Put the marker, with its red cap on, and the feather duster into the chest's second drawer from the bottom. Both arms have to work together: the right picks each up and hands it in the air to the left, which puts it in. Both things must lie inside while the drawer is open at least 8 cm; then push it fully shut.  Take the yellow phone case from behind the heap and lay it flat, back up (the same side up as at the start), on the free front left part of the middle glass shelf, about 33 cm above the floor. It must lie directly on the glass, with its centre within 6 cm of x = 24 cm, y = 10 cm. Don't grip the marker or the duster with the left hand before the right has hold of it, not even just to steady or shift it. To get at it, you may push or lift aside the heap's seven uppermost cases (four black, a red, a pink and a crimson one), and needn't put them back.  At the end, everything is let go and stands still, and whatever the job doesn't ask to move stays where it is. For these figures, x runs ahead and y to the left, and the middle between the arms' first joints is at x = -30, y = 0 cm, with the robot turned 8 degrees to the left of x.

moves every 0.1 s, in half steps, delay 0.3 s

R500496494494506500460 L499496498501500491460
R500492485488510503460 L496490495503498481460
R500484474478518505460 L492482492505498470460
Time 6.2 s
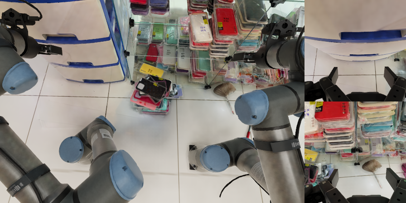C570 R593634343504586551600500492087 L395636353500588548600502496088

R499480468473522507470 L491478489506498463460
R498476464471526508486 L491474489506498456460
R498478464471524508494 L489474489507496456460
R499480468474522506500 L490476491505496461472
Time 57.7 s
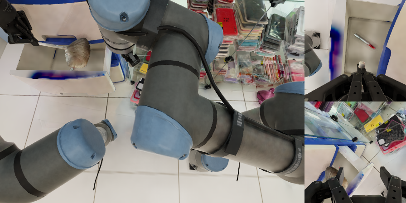C570 R474602331483588544557545432070 L391618349504600501490499600002

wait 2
L497510503
L494538507
L492580512
L494614511
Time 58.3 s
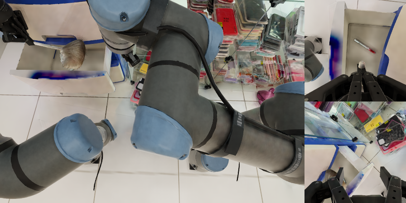C570 R474602331483588544557545432070 L388618350502600500492500600002

L497638508
L503646501
L507640495
L508616492
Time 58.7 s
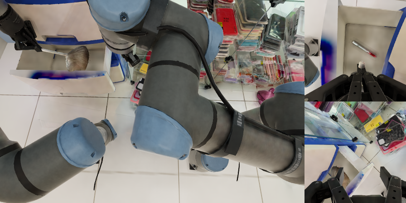C570 R474602331483588544557545432070 L387633352502600500492500600002

L505576491
L504534494
L501508497
hold
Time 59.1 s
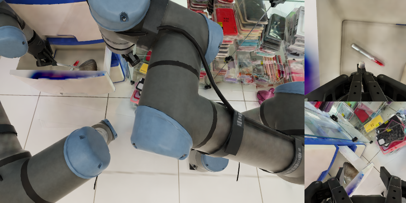C570 R474602331483588544557545432070 L388657351502600500492501600002

hold
hold
L500500500500500500520
L500500500500500500520
L500498500500500500519
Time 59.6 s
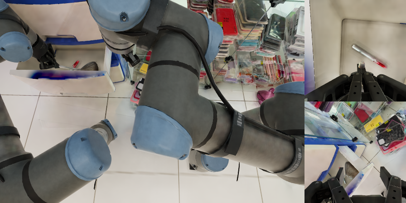C570 R474602331483588544557545432070 L388659350502600500492500600002

L500498500500500500506
L500488500
L500480500
L499454498
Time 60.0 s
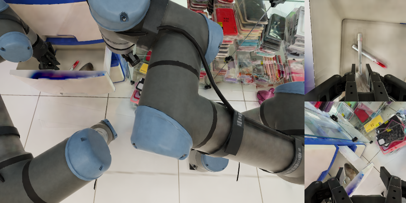C570 R474602331483588544557545432070 L388659350502600500492500600022

L499438498
L497422493
L495422489
L489424474497490488500
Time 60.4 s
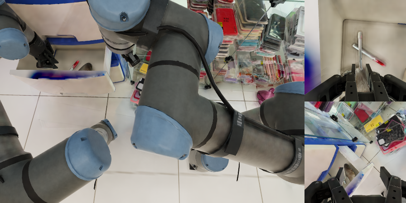C570 R474602331483588544557545432070 L388654350502600500492500600022

L485430465495480478500
L481440449492472471500
L480448443492472471500
L477452436491470469500
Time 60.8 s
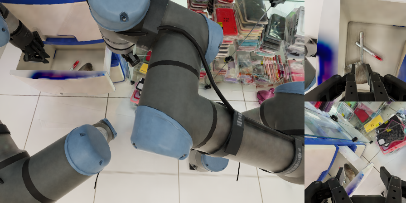C570 R474602331483588544557545432070 L387641348503600499491501600022

L475454437493470468500
L476456438494472470500
L478460442493474473500
L484470457493480479500
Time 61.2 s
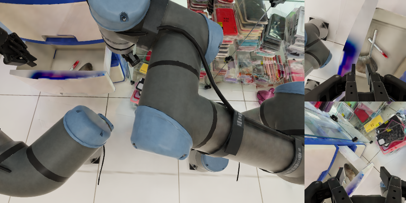C570 R474602331483588544557545432070 L383630336525597497472511595022

L488478470496486484500
L495490489500494494500
L498496494
hold
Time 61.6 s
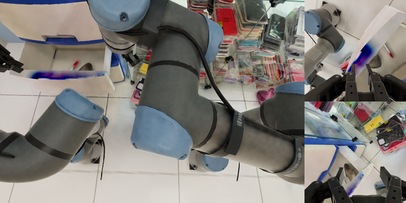C570 R474602331483588544557545432070 L379624326540591498460520590022

hold
hold
hold
L498512496497492493500
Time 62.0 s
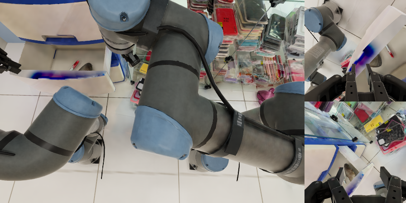C570 R474602331483588544557545432070 L379623325542591498459521589022

L494546485491472473500
L495588472482446447500
L497614462475422424500
L504614464473410409500
L508598473475406404500
L509576485481412408500
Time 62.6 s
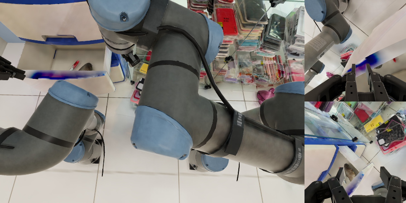C570 R474602331483588544557545432070 L378633322560580503447537576022

L505550496487428423500
L501528502494454448500
L499510503497480477500
L500502500500496494500
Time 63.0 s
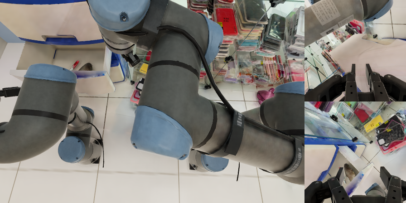C570 R474602331483588544557545432070 L380650317585538537449578536022

hold
hold
hold
hold
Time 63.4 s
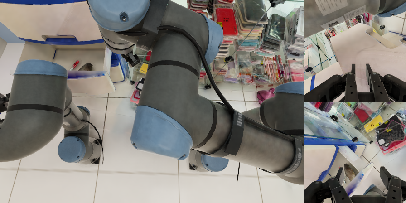C570 R474602331483588544557545432070 L380652317584526549457586528022

L496500512
L487502542498500501500
L480504587497500503500
L478506629
L488504657
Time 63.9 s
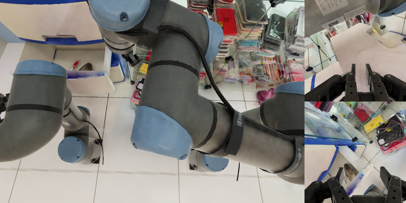C570 R474602331483588544557545432070 L380652319584525549458586528022

L500500671
L516496667
L525494641501500497500
L524496592
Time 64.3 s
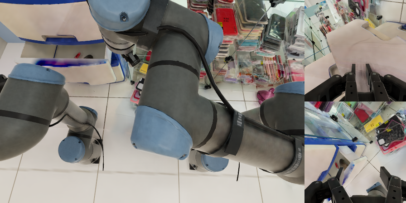C570 R474602331483588544557545432070 L377653342583527548456586527022

L512498543
L503500512
hold
hold
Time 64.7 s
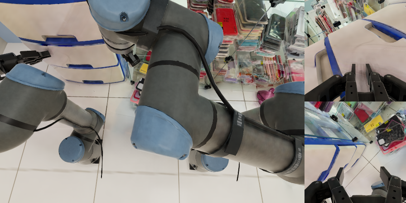C570 R474602331483588544557545432070 L380652364584526548457586527022

hold
L501500502
L500500504503500501500
hold
L500500504
L500500504
L500500504
L500500500
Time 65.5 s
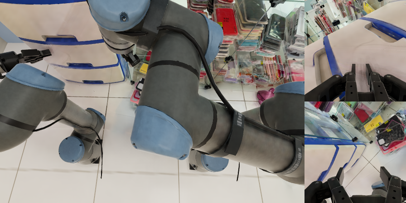C570 R474602331483588544557545432070 L380653366583526549457586528022

L500500500
L499500498
hold
L500488480
L500476463
L500466448
L498466449
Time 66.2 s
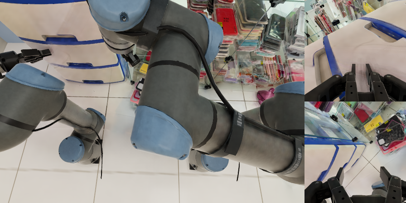C570 R474602331483588544557545432070 L380653366583526549457586528022

L499478468
L499492487
hold
hold
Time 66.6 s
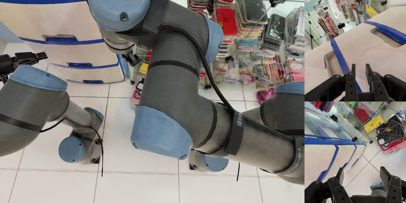C570 R474602331483588544557545432070 L380648358583526549457586528022

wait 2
R500500500507460482460
R500500500516420461460
R500500500522390445460
R502498499522390445460
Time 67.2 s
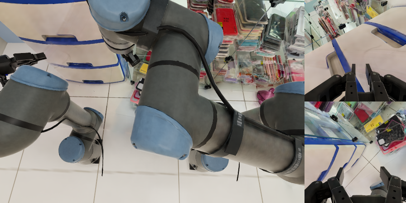C570 R474602331483588544559545433069 L380647357583526549457586528022

R500498500522390445463
R500500500521390446473
R500500500521390446488
R500500500521390446500
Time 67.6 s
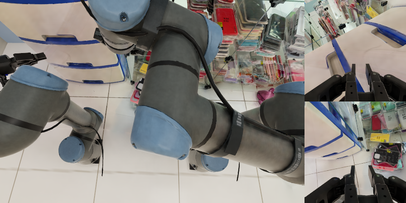C570 R474602331483588544597524490019 L380647357583526549457586528022

R500498500522390445500
R500500500522390445500
R500500500522390445500
R500500500521390446500
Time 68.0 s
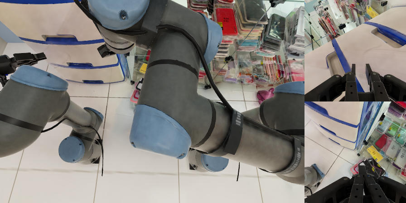C570 R474602331482588544581488557000 L380647357583526549457586528022

R500500500521390446500
R502500499522390445500
R502500499514432466500
R502500499506472484500
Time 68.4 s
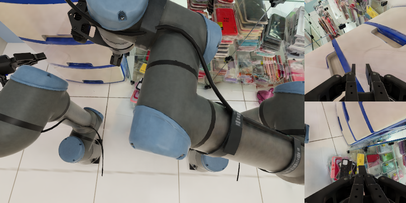C570 R474602331482588544526461588000 L380647357583526549457586528022

hold
hold
hold
hold
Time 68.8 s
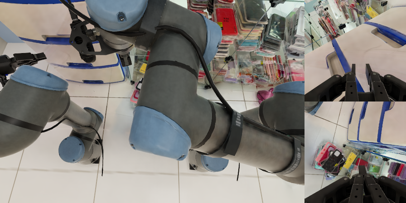C570 R474603331483588544474453584000 L380647357583526549457586528022

R501504502
R502518510497502503500
R506542519496504506500
R511564532493508509500
R519584540493510509500
R526600547491512510500
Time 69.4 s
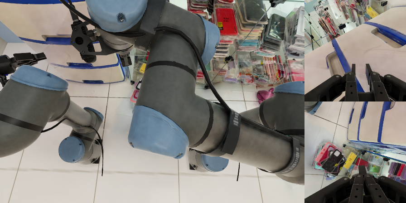C570 R474605332482588543475454585000 L380647357583526549457586528022

R539616551490514513500
R548628553489516515500
R563640552490516517500
R574646547491516519500
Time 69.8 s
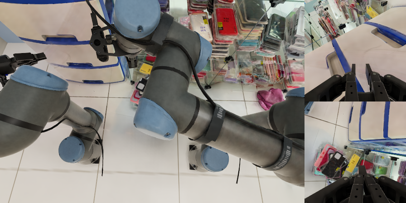C570 R477618338480589541482456588000 L380647357583526549457586528022

R589648541493516520500
R598646532493516520500
R605644519495514519500
R607636507495514519500
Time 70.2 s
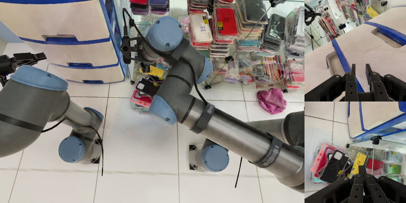C570 R487643347475589537495461592000 L380647357583526549457586528022

R608626494499514518500
R603612487499512518500
R595600478500510515500
R584582473499508513500
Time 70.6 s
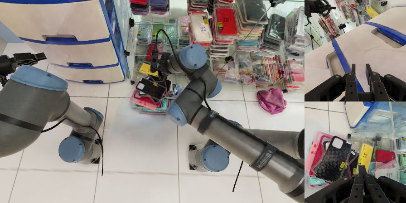C570 R508672351466587537510464593000 L380647357583526549457586528022

R569566473502508510500
R552546478501506508500
R531530485502504506500
R514512492
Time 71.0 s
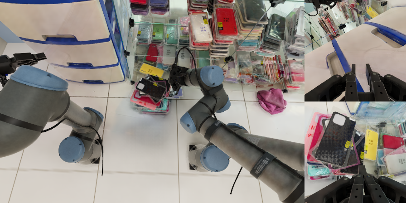C570 R525689348461583539519466592000 L380647357583526549457586528022

R504504498
R500498500
hold
hold
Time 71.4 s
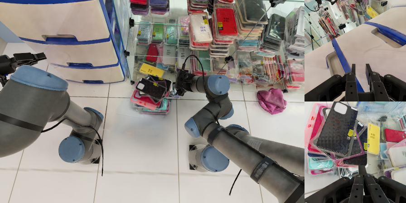C570 R530694345459582541522466591000 L380647357583526549457586528022

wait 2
R499500503
R493504514500498504500
R484508529501496508500
R477514542504492514500
R475518554505490517500
R479526563506488519500
R485530567509488520500
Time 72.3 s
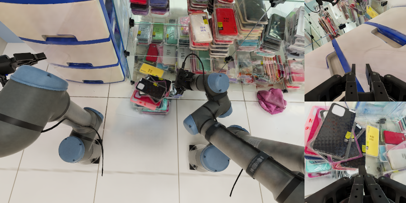C570 R528695348455580541522466591000 L380647357583526549457586528022

R491536567513486521500
R502540562516486522500
R511544556517486519500
R519546546519488518500
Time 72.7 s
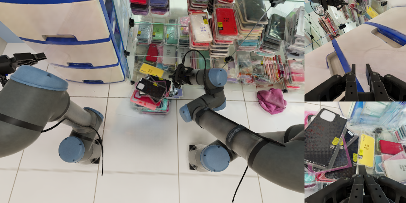C570 R525700360443572540520464591000 L380647357583526549457586528022

R524544536517490515500
R500500500500500500500
R500500500
hold
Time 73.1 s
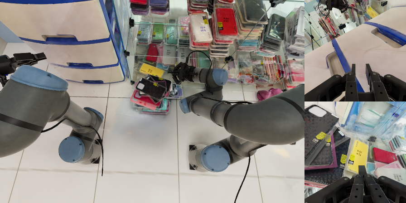C570 R524703367433561542517457589000 L380647357583526549457586528022

R498494494
hold
hold
hold
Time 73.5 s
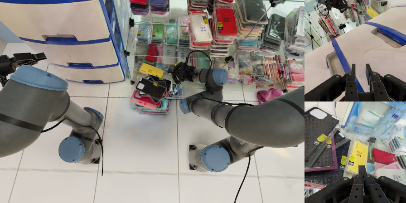C570 R524702367432560542517457589000 L380647357583526549457586528022

hold
R499500498
R500498496503500503500
R500498496506500504500
R500498496507500506500
R500500496505502507500
R502498495505502507500
R501500497504500505500
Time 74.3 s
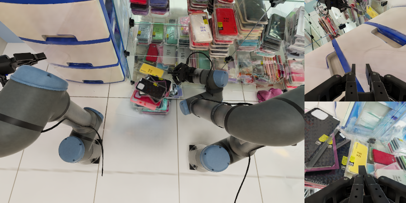C570 R524702366431558543517455588000 L380647357583526549457586528022

R501498497506500510500
R499500498509502516500
R500500500509504520500
R500502504508504518500
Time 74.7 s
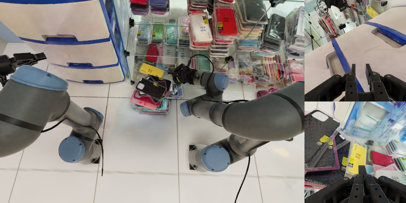C570 R524702366429554546519453586000 L380647357583526549457586528022

R498502505506504515500
R498502505505502511500
R498502505503500507500
R498502505501500508500
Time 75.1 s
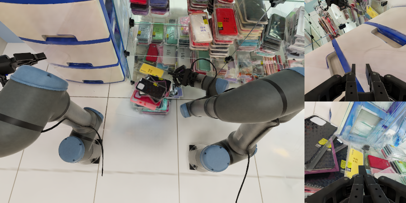C570 R524702366425543550527451583000 L380647357583526549457586528022

R496502506503500507500
R496502506503500507500
R499502507503500507500
R500500504500500506500
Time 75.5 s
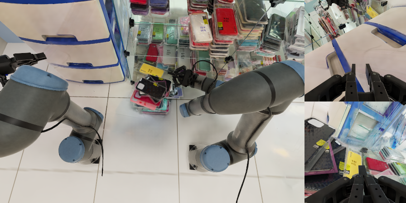C570 R524702367423538551530451582000 L380647357583526549457586528022

R498502505500500506500
R497502503
R496502506502500504500
R498500505502500504500
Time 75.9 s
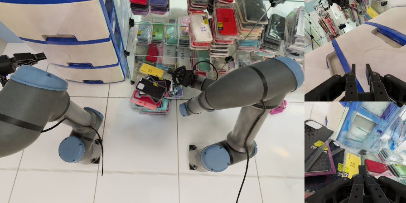C570 R523702367421534551532451581000 L380647357583526549457586528022

R496502506
R498502505502500504500
R498502505502500504500
R498502505502500506500
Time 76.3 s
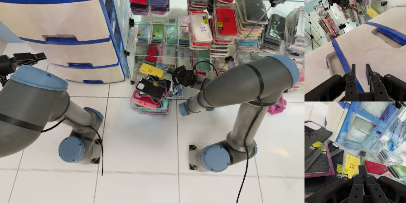C570 R523702368420532551533452581000 L380647357583526549457586528022

R497502503
R495502504502500504500
R495502504
R496502506499498503500
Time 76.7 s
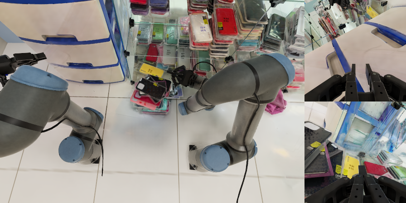C570 R522703369420529552534452581000 L380647357583526549457586528022

R496502506499498503500
R498504505
R497504503502500504500
R497502503
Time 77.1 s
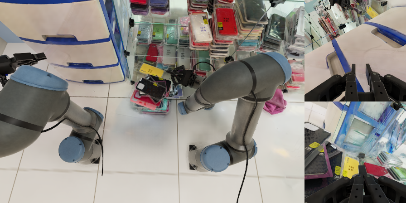C570 R522703369419528552535452581000 L380647357583526549457586528022

R495502504
R496502506501498502500
R495504504
R495502504
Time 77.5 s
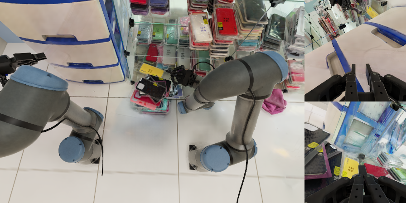C570 R521703370418526551535452581000 L380647357583526549457586528022

R497502503499500503500
R496502506
R498504505
R497502503501498502500
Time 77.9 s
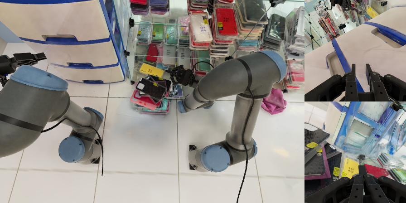C570 R520704371417526550535453581000 L380647357583526549457586528022

R497504503
R495502504
R495502504
R495502504500498500500
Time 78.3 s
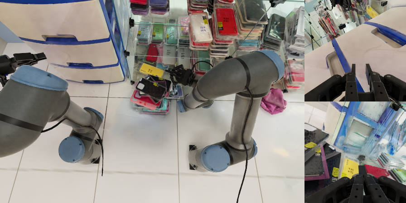C570 R520704372417525550535453581000 L380647357583526549457586528022

R495504504
R495504504499498503500
R497504503
R497502503
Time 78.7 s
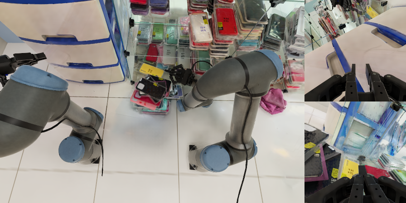C570 R519704372416524549534453581000 L380647357583526549457586528022

R498502505
R496502506498498501500
R495504504
R495504504
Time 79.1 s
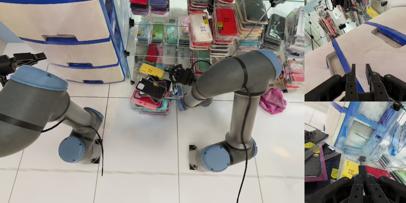C570 R519705373416523549534454582000 L380647357583526549457586528022

R497504503
R495504504
R495504504498498501500
R495504504
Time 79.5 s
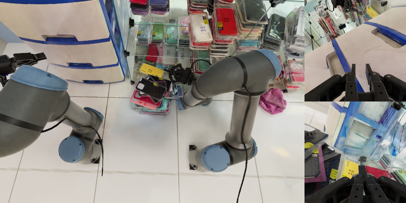C570 R518705373415524548534455583000 L380647357583526549457586528022

R497504503
R497504503
R495502504498498501500
R495502504
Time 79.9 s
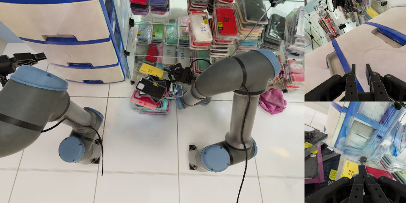C570 R517706374415524547533456583000 L380647357583526549457586528022

R495504504
R497504503497500499500
R495504504
R495502504
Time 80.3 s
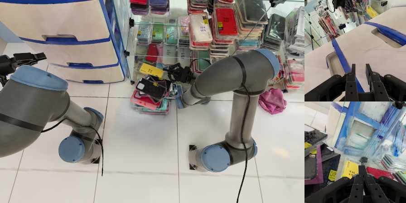C570 R517706375414524546533456584000 L380647357583526549457586528022

R495502504498498501500
R495504504
R494504502496498500500
R497504503
